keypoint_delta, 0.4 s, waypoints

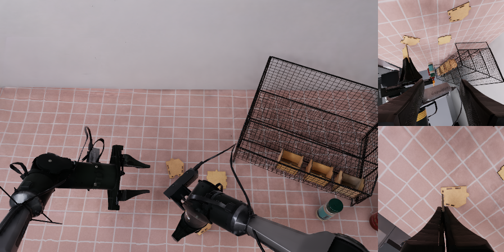R 17 856 184, -4 100 1, 70 2 72, 2. L -104 762 263, 81 56 14, 1 -26 97, 50. Camera 939, 0 88 47, 100 -1 0

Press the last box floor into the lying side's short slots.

R496511500517501501509499496 L498496500500498505499503497
